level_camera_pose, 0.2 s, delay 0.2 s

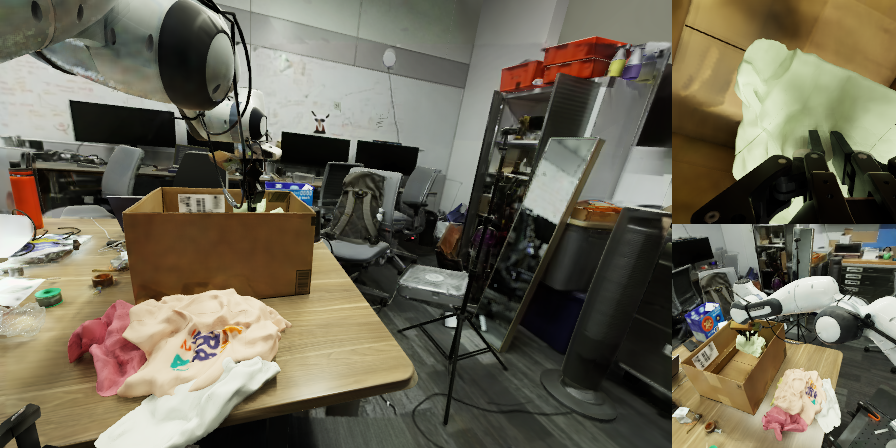R -251 215 863, -2 99 16, -67 -13 73, 9. Camera 450, 2 27 96, 100 -9 0
R437554466498599516433487573009

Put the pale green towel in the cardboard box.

R419574467499599516435487575000
